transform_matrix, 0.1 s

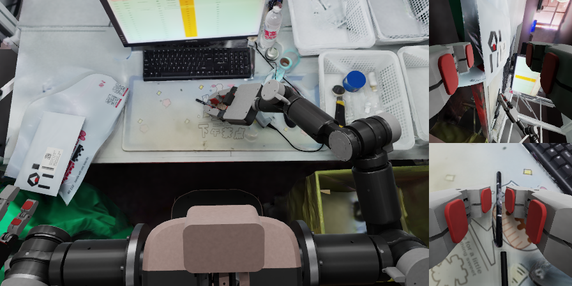R 532 21 24, 32 59 -74, 88 -48 -1, 27. L 180 646 125, 91 -26 -32, 34 2 94, 92. Camera 84 12 1121, 26 -1 -97, -2 -100 0
right matrix: 0.365 0.876 0.317 0.532 0.647 -0.483 0.590 0.021 0.669 -0.010 -0.743 0.024; gripper: 0.027
left matrix: 0.244 0.336 0.910 0.180 0.964 0.016 -0.264 0.646 -0.103 0.942 -0.320 0.125; gripper: 0.092

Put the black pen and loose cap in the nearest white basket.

right matrix: 0.364 0.876 0.317 0.532 0.648 -0.482 0.590 0.021 0.669 -0.009 -0.743 0.024; gripper: 0.029
left gripper: 0.098
